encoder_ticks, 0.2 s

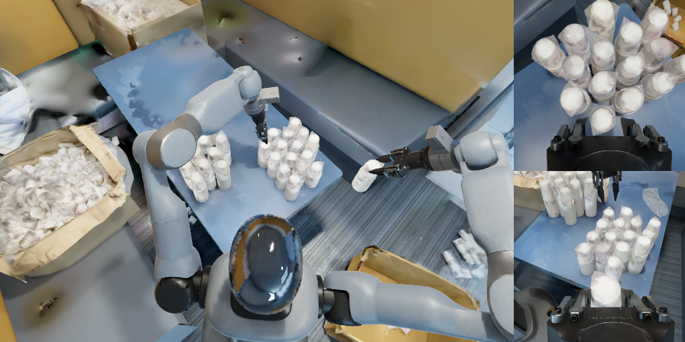R joints -50 -44 18 95 84 -13 -75, 393 -323 340, 24 55 -80, 91 -41 0, 40. L joints 107 82 -65 -67 -84 30 64, 573 18 198, 3 -24 -97, -99 -12 0, 47. Camera -92 12 1170, 47 3 -88, 8 -100 1
1484,1545,2254,3129,3002,1901,1196,40,3267,2980,1306,1290,1091,2388,2777,47

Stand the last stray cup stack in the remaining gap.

1484,1545,2254,3129,3002,1901,1196,24,3273,2952,1268,1287,1058,2390,2745,46
